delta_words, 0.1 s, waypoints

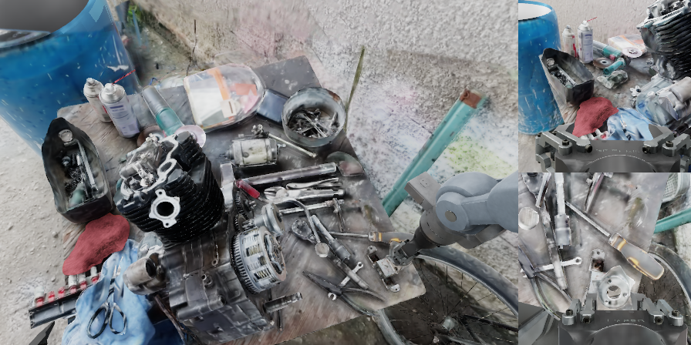R 328 812 242, -1 100 0, 86 0 51, 45. L -398 666 95, 18 59 79, 98 -2 -20, 103. Camera 901, 0 87 49, 100 0 0

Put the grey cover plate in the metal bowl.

R left 5 away 6 tipaway 0 close 16
